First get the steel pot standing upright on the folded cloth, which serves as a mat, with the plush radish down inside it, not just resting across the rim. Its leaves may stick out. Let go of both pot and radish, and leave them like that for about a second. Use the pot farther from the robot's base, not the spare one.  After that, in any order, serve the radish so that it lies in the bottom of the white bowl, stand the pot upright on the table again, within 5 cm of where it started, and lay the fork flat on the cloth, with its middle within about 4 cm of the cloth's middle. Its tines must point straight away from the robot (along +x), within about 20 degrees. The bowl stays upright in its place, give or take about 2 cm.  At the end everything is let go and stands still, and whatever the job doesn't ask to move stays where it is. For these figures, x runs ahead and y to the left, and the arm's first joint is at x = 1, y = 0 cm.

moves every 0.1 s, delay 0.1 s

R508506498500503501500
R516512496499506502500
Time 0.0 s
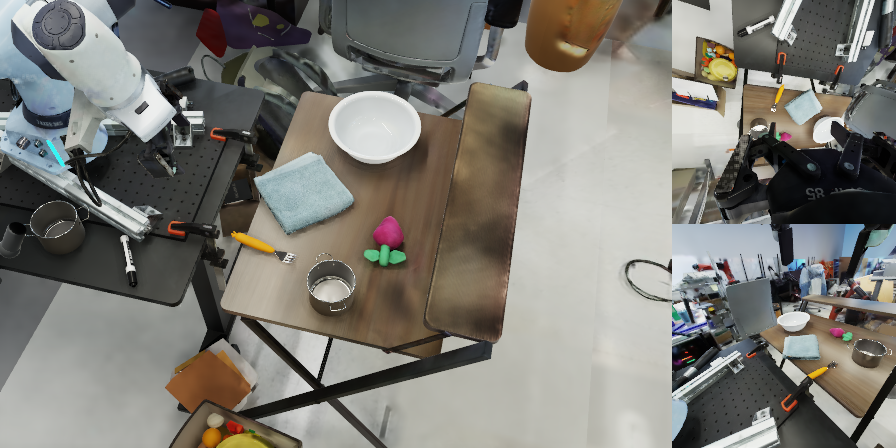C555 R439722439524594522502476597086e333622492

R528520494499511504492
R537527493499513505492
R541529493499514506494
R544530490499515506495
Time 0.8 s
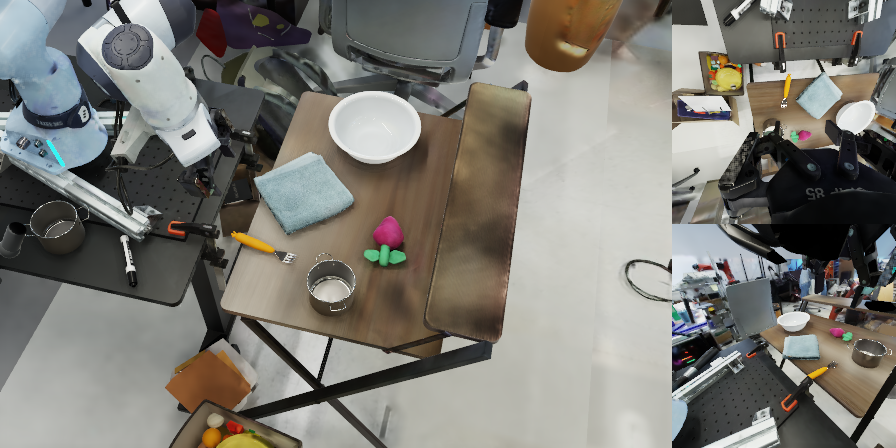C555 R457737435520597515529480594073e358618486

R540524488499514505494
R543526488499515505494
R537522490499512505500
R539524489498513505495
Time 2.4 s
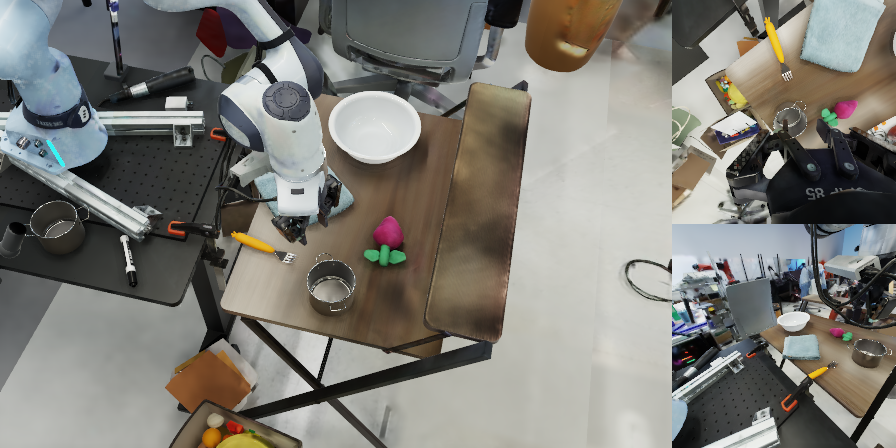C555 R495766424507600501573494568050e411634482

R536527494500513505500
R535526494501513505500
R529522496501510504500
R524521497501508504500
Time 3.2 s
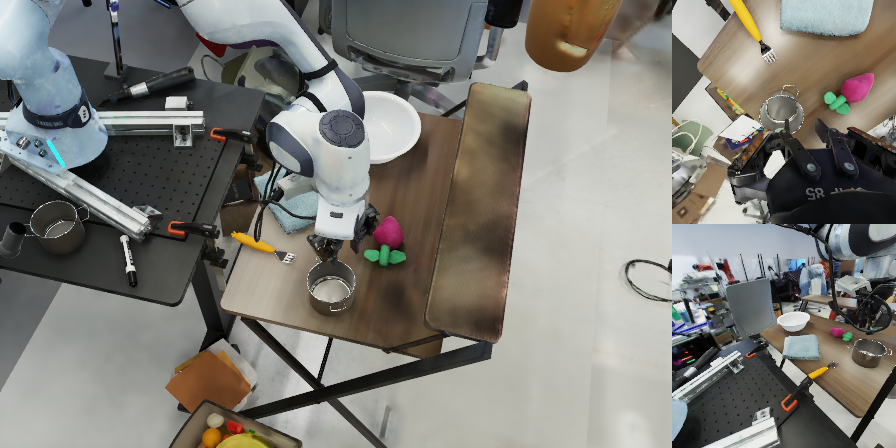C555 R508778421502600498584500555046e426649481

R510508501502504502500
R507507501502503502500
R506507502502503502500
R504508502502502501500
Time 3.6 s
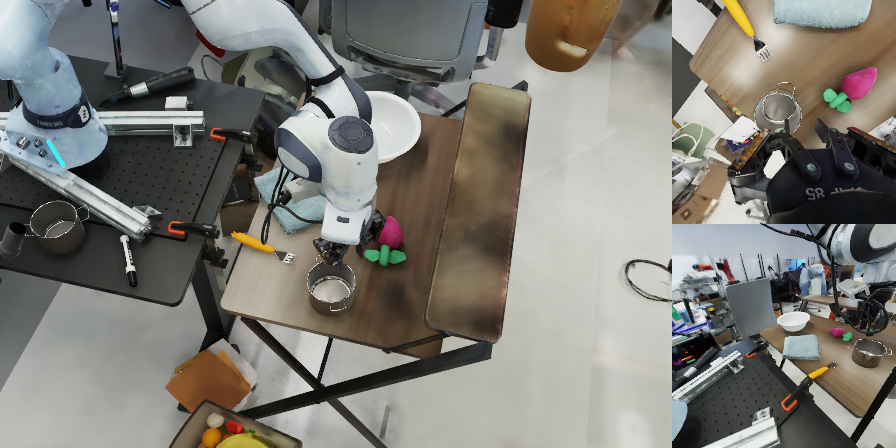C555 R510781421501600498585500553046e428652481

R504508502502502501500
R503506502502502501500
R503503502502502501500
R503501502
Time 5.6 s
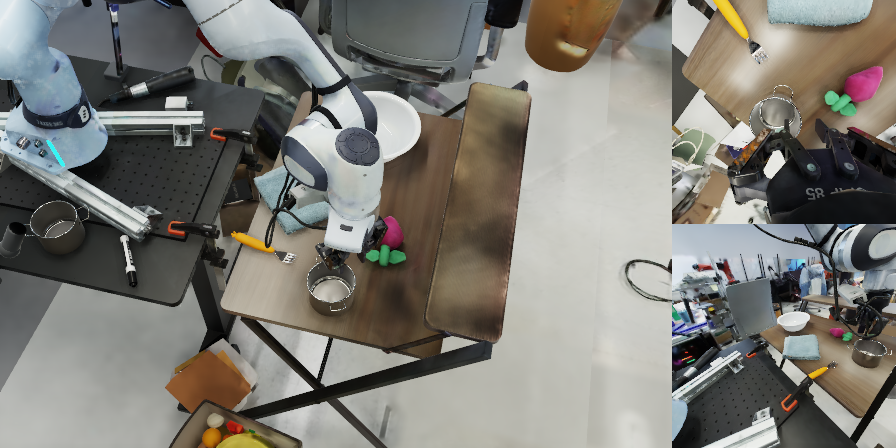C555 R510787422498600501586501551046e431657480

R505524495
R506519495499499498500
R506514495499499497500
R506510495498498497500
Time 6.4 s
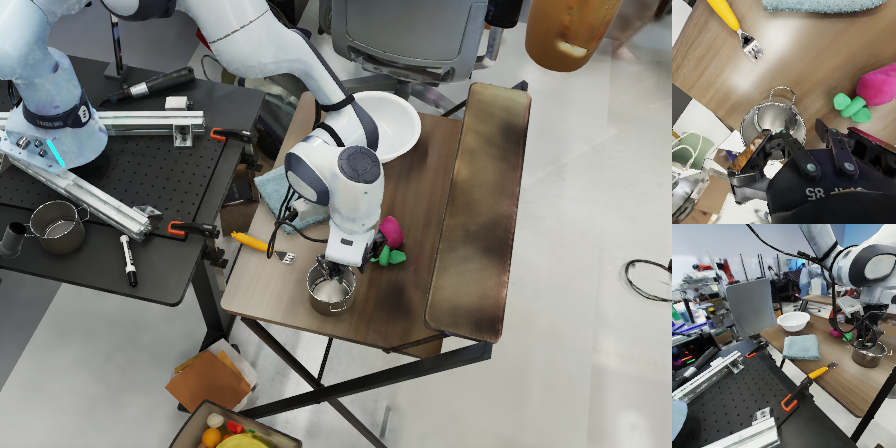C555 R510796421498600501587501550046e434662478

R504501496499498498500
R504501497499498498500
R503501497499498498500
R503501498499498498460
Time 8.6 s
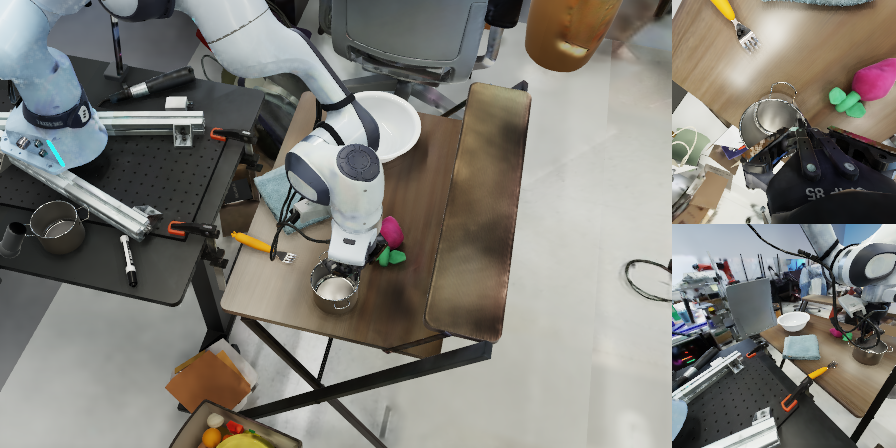C555 R514792421502600500586499550003e432659479

R478458547500514502497
R472468554501515503497
R473477542501513503497
R474484540500513503497
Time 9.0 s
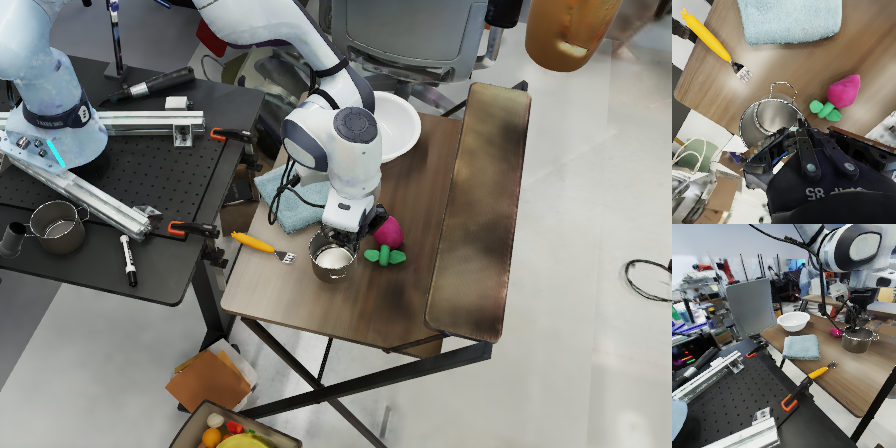C555 R511783435501600501592498540003e428651486

R474487538499515502497
R475489541499516501497
R478489535499513501497
R479488538499514501497
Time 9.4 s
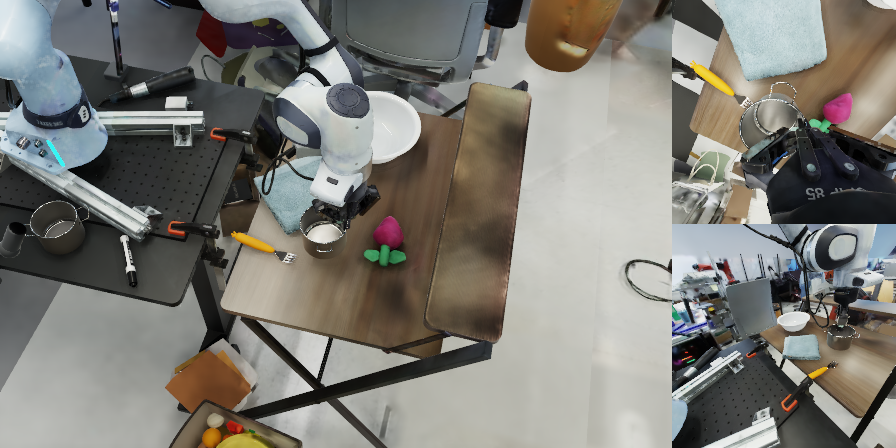C555 R507783446500600501596500529003e425646492

R479488539499515500497
R478488543499517500497
R481488536500514500497
R480490538500514500497
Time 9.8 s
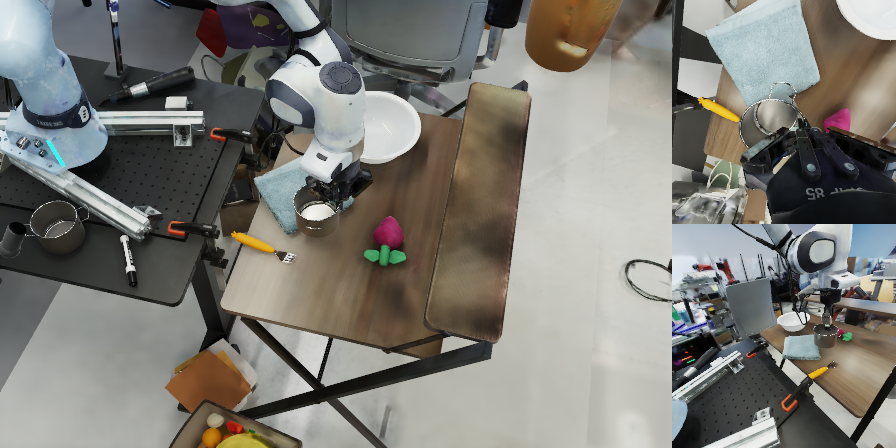C555 R504783458500600500599500516003e423643498

R480491539500515500497
R480492538500516500497
R481495538500515500497
R483497534500513500497
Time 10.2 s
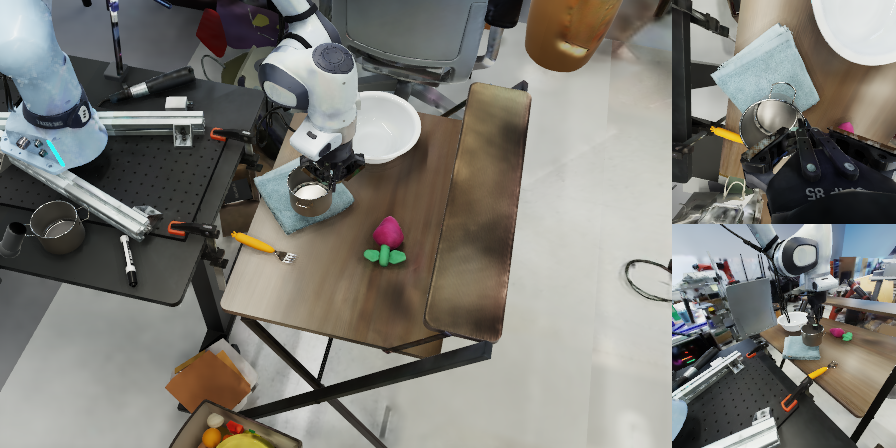C555 R500784469499600500600501504003e420641504

R485498528500512500497
R488496518500510499497
R490498511501507499497
R492500506501506499497
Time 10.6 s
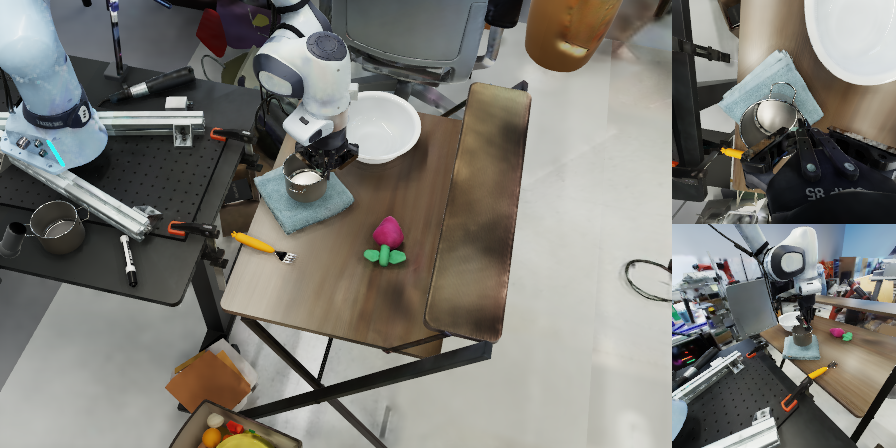C555 R498786477500600500600500496003e419641507

R493502504501505500497
R495503505500504500497
R497504506500503500497
R498506505
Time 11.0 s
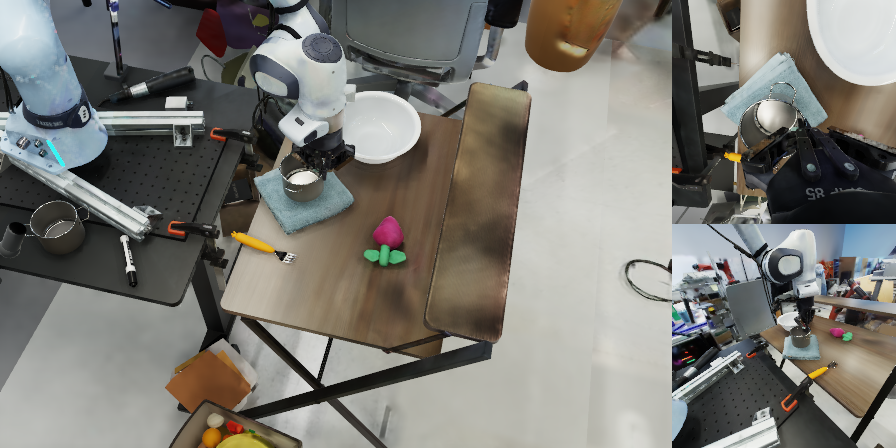C555 R497787477500600500600500494003e419641508

R499507503
R499508501
R499505500
R500502500
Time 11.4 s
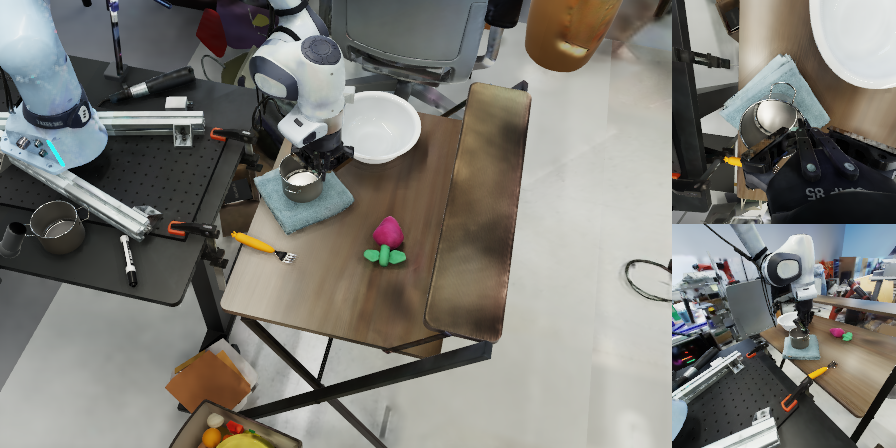C555 R496790478500600500600500493003e420642508

hold
R501498501
R501498501
R501498501
R501498501
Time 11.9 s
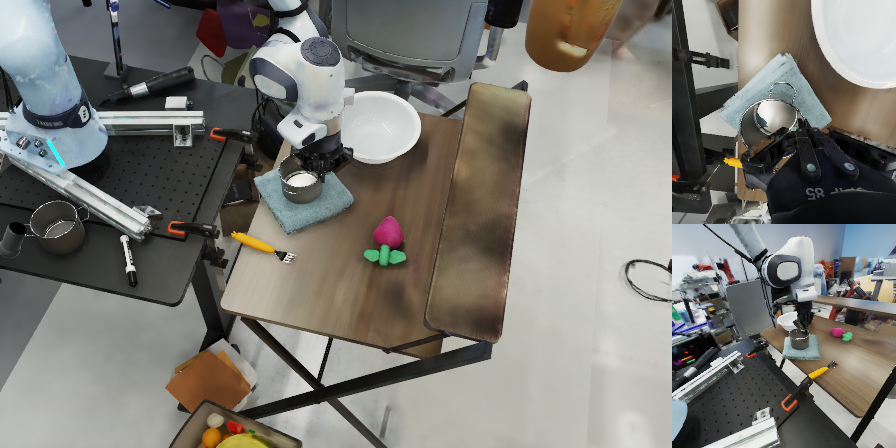C555 R496790478500600500600500492003e420642508

R501498501
R501498501
R501498501
R501498501
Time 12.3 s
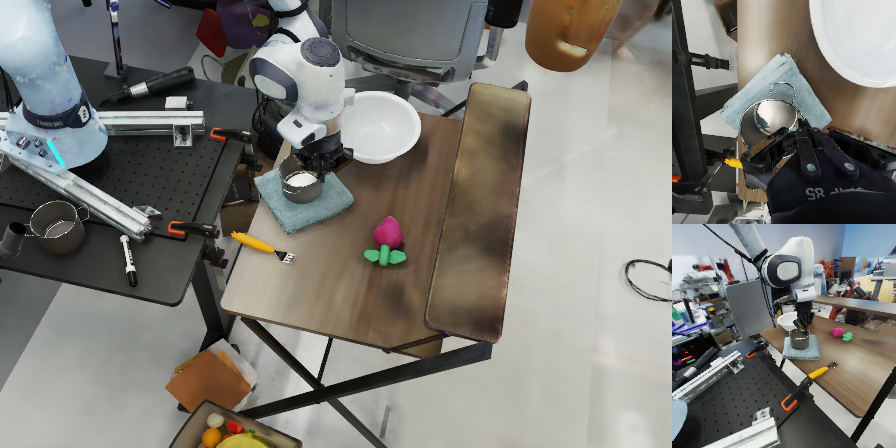C555 R496790478500600500600500491003e420642508

R501498501
R500498500
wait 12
R498502501
R498505501
R499504500500500500533
R499504499500500500533
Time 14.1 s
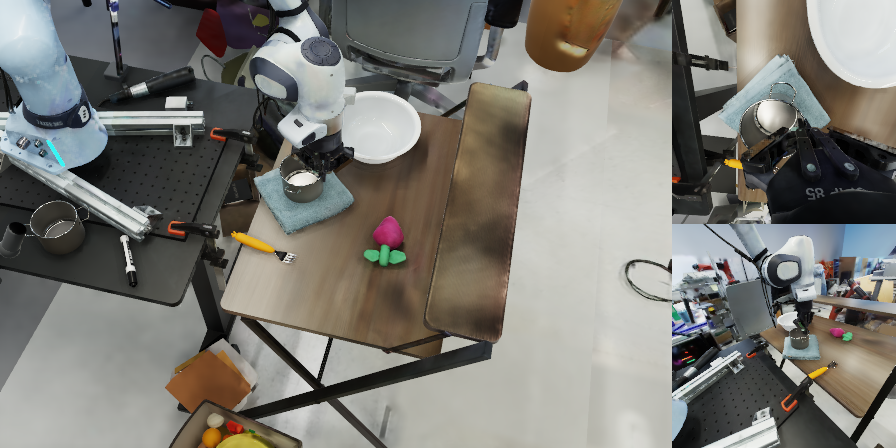C555 R496790478500600500600500491005e420642508

R500503499500500500531
R500503499500500500523
R500503499500500500514
R500503499500500500505
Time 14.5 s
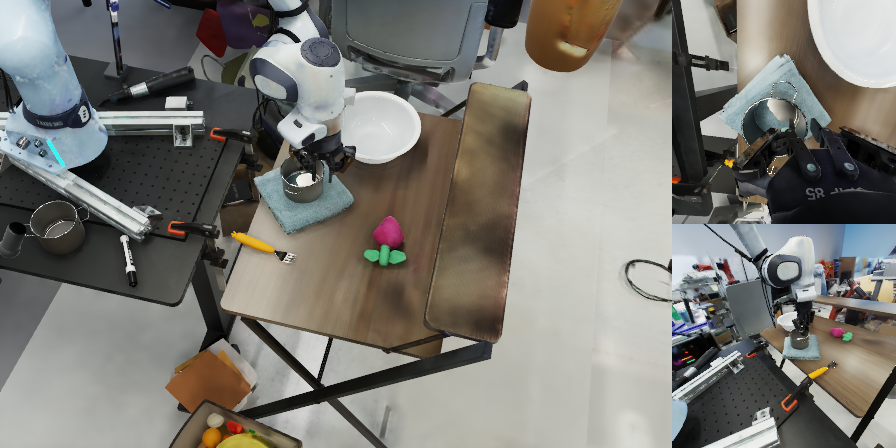C555 R496790478500600500600500491037e420642508

R500502500
R500502500
R501502500
R501502500
R501502499
R501502499
R500502499
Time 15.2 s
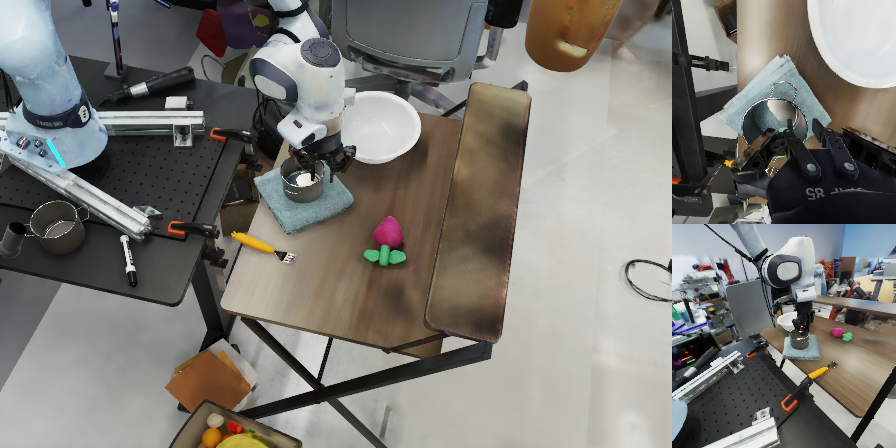C555 R496790478500600501600500491036e420642508

R500492499
R500482499
R503469496
R505456493501500500500
R513458484506501500512
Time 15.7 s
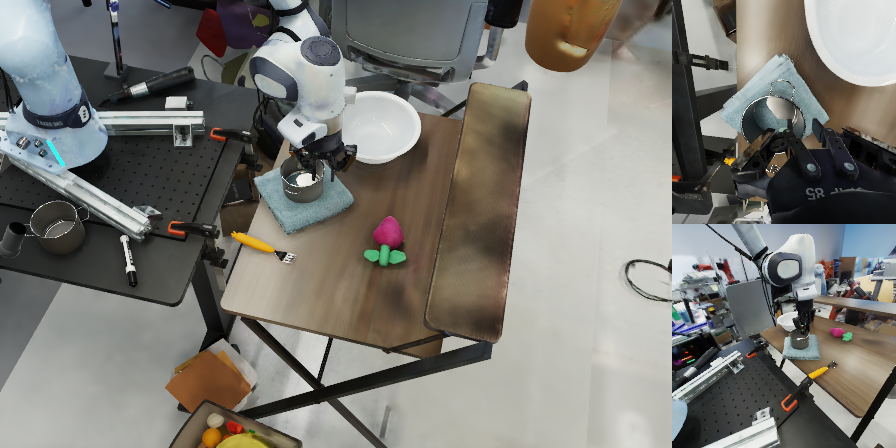C555 R497787477501600501600500491036e419641506

R520465476509502500512
R524476470510502499509
R528488465512502499512
R531497466513502499511
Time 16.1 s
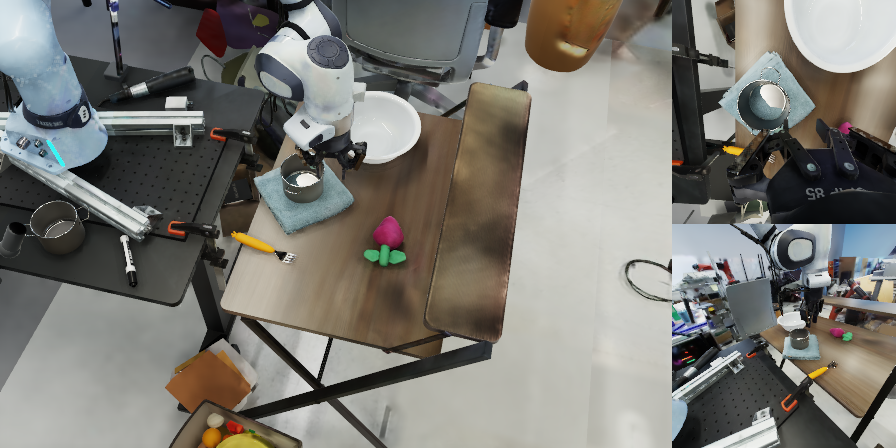C555 R502778469502599510599499489048e418639500

R535505466513502499512
R530508474509502500505
R532513474509501500511
R534514474510501500511
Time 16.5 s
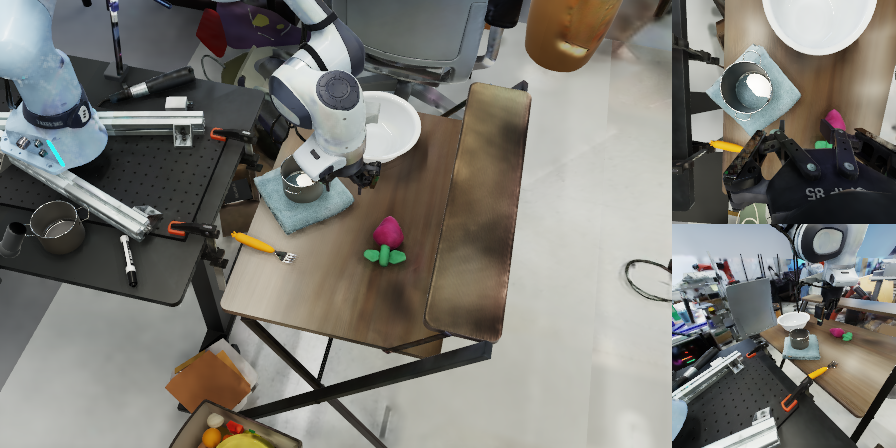C555 R509778459505597522599499486062e423644492

R538514470512502500509
R532512473509502500500
R532514470510502500509
R532515473510501500509
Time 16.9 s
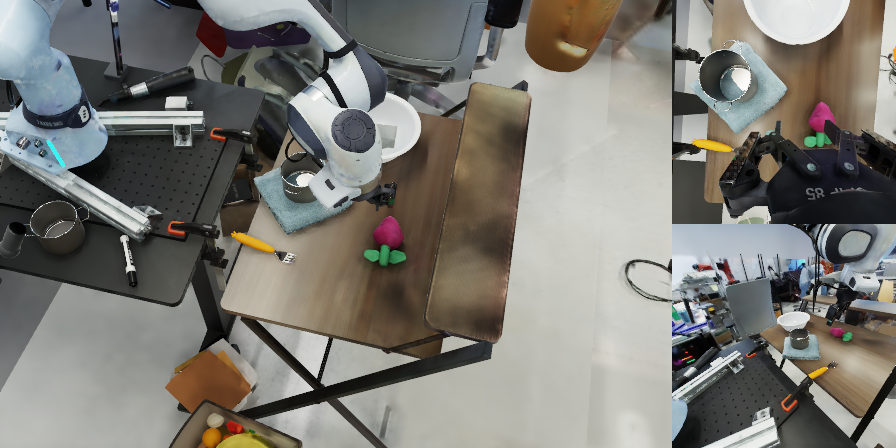C555 R517780451507594532599499483073e429652484

R533516475510501500507
R528515479508501500500
R524516482506501500506
R521516487505500500506
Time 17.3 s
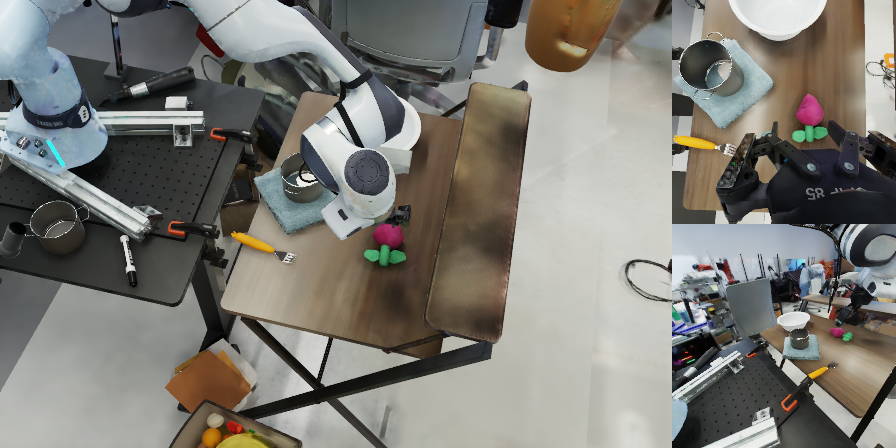C555 R523783444509591540598499482081e432661476

R519515491505500501505
R517513492504500501500
R515512493504500501500
R512510494503501501500
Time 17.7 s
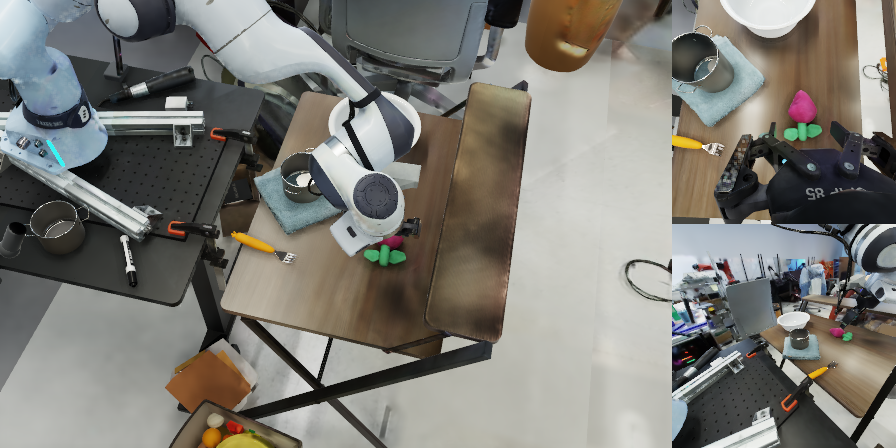C555 R527786442510589544598499482086e435667472

R509510497
R507511499
R506512502
R505511502
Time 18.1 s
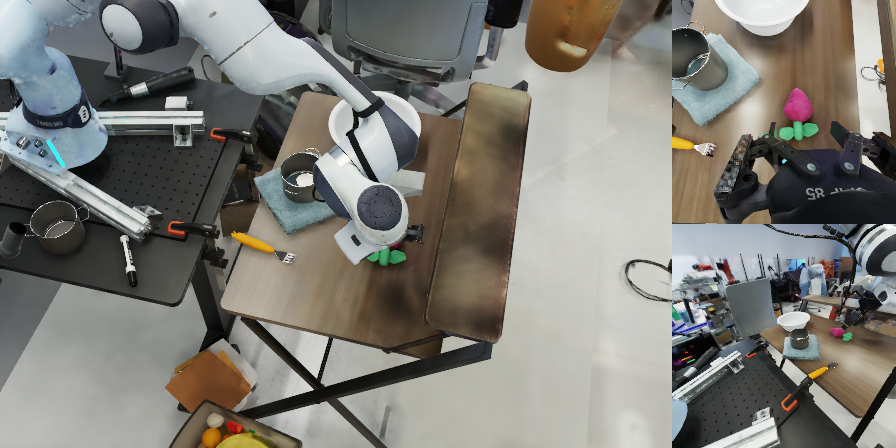C555 R529788441510588546598498482086e435671470

R504509501
R503506500
R502504499
R502503499
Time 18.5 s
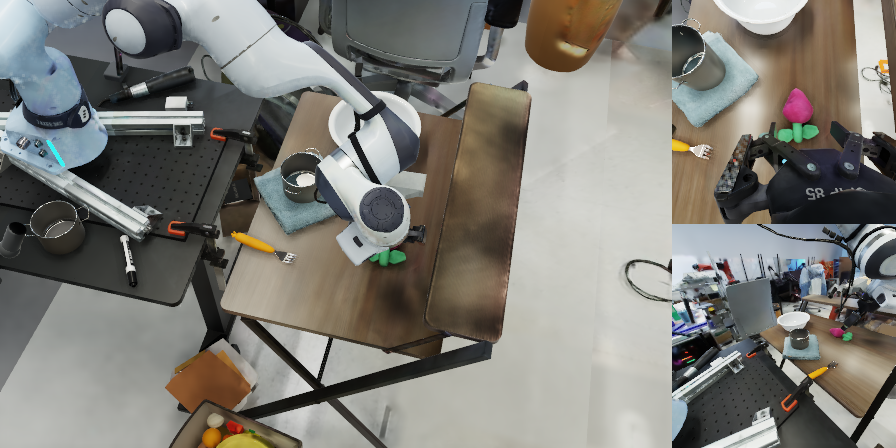C555 R530789441510588546598498482086e436672470

R501503499
R501503500
R500503500
R500502500
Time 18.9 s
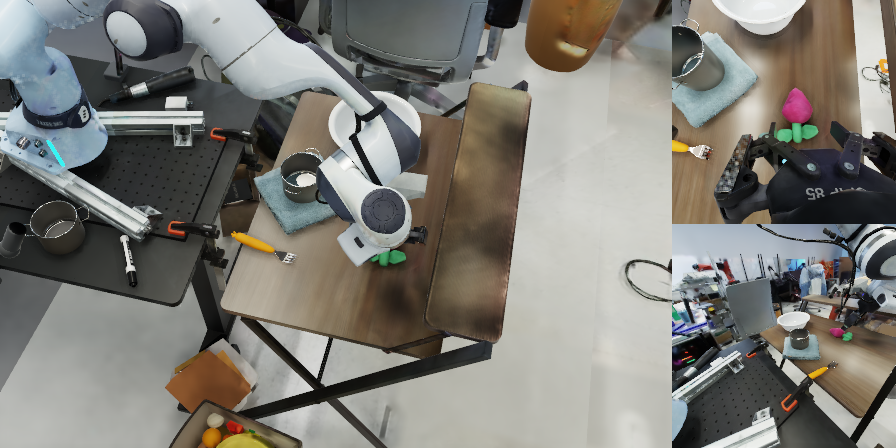C555 R530790441510588546598499481086e436673470

hold
hold
hold
R498499499
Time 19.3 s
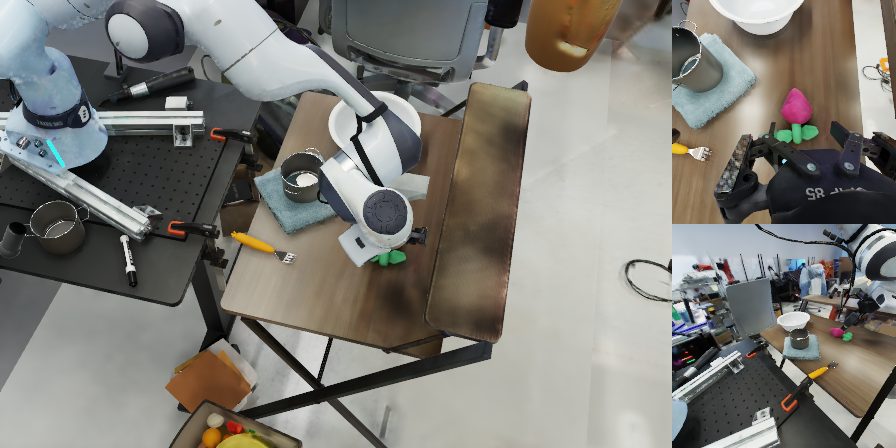C555 R530790441509588546598500481086e436674470

R498500499
R498500499
R498500499
hold
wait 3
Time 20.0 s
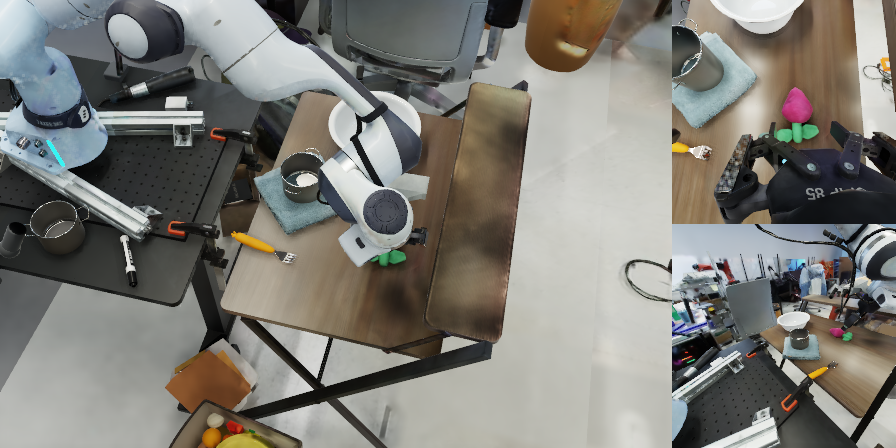C555 R530790441509588546598500481086e437675470

R500507504
R502515509
R503523513
R505529517
R507529516
R510528514499500498500
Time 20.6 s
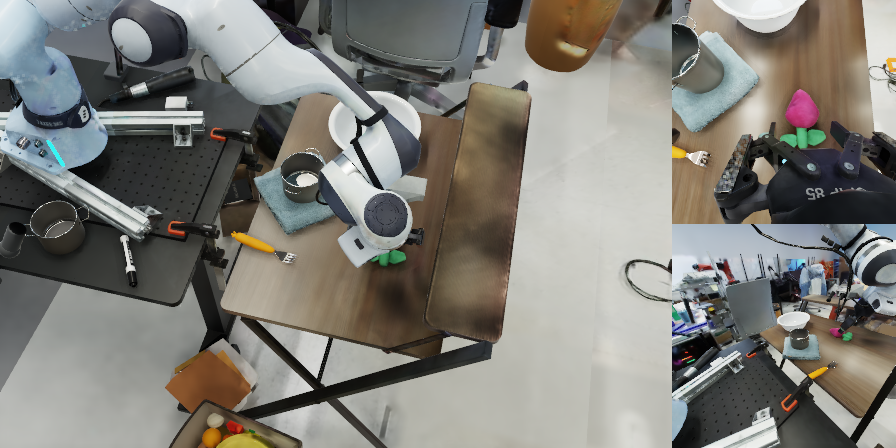C555 R529796445507588547598502482086e437677470

R512522510
R512518507499501497500
R512513504499501497500
R511510503499502497500
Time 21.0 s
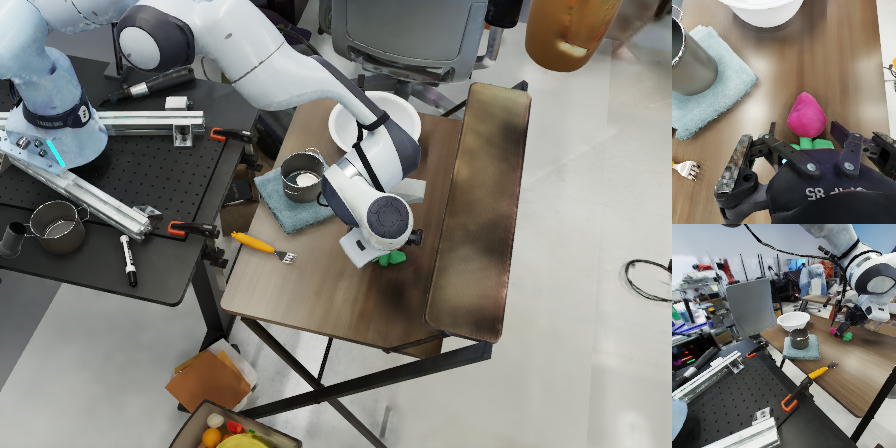C555 R529801448505588548599503483086e438680471

R511508502499502497500
R511506502499502497500
R510505502499502497500
R510505502499502497500
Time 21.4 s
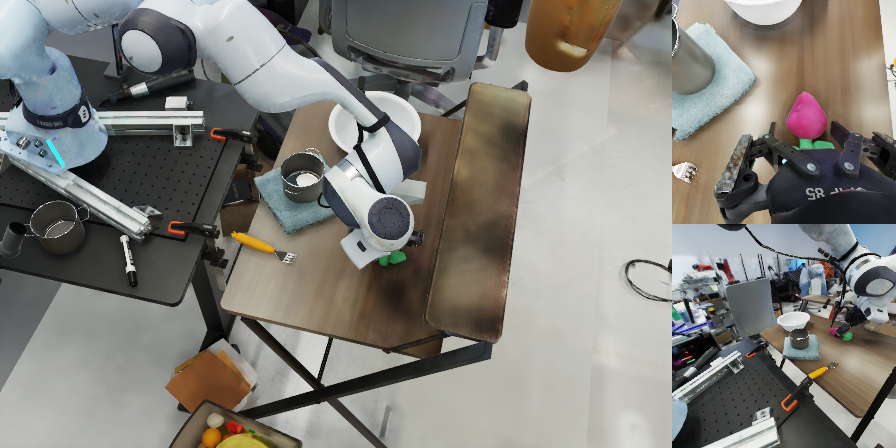C555 R529802448505588548599503483086e439681471

R510505502499502497500
R509505502499502497500
R508505502499502498460
R505503501499501498460
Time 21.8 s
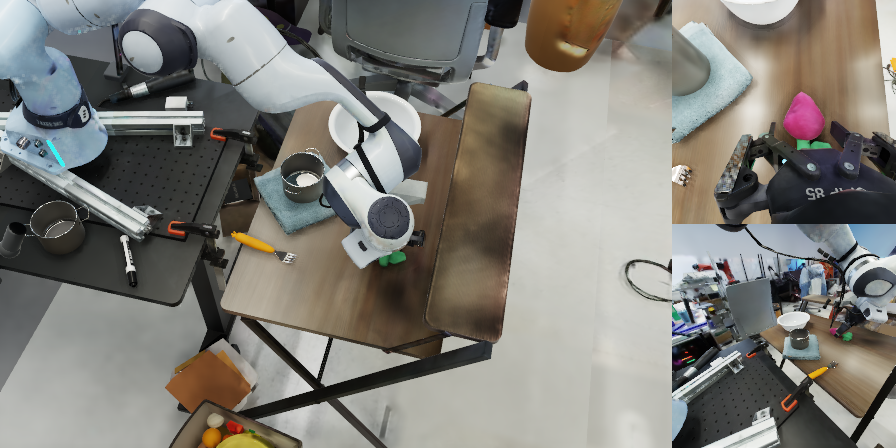C555 R531803448507588547598501482084e439682471

R503502501499500499460
R501500500500500499460
R500499499500500500460
R499499499500500500460
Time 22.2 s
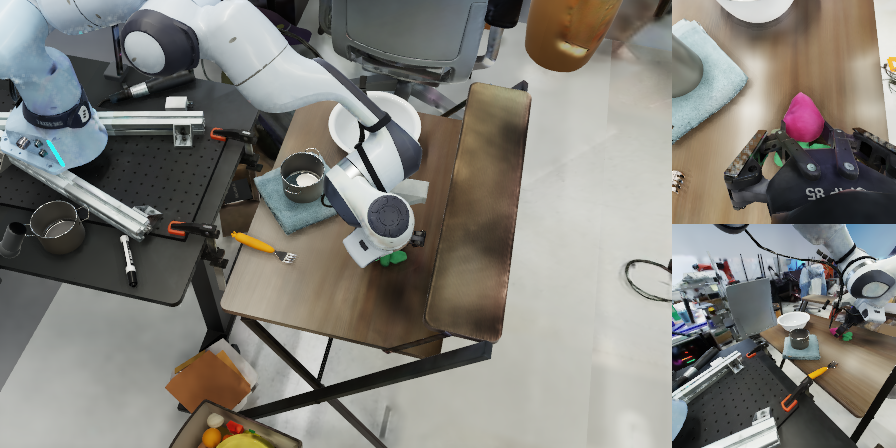C555 R532804449509588546598500481055e439682471

R499499499500500500460
R499499499500500500460
R499499499500500500460
hold
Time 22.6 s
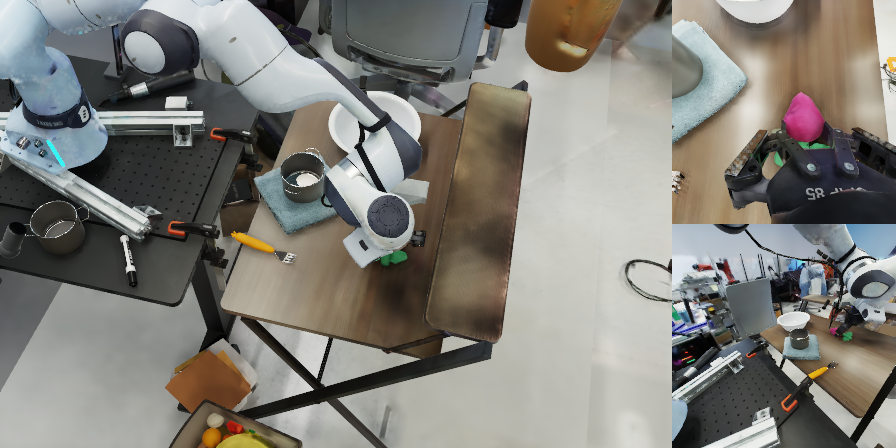C555 R532804449509588546598500481055e439682471

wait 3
R498490496
R498480494
R493462493498498500490
R488445494496497500490
R473437504489494501490
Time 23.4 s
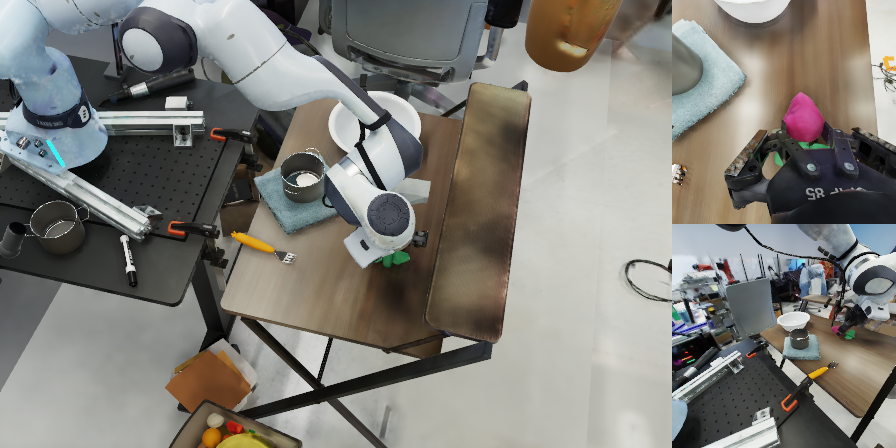C555 R534798445511589544598498481055e438677473

R458434514484491502490
R448444526479489502490
R442454534477488502490
R437466538476488501490
